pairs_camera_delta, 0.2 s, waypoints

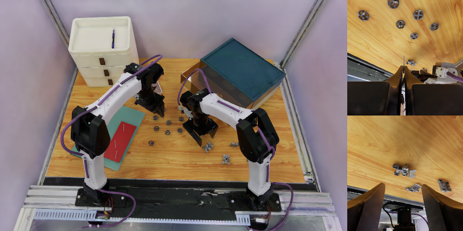R 137 104 976, 8 56 83, 81 -52 27, 61. L -54 -6 934, 15 47 87, 57 -76 31, 0. Camera 957, -1 -51 -86

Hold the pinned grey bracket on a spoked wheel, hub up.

R: position x=+13 y=+17 z=+3 rotation rx=-4.4 ry=+7.5 rz=-3.3 grip=+1 | L: position x=-9 y=+6 z=+19 rotation rx=-1.7 ry=-8.3 rz=+0.6 grip=-1
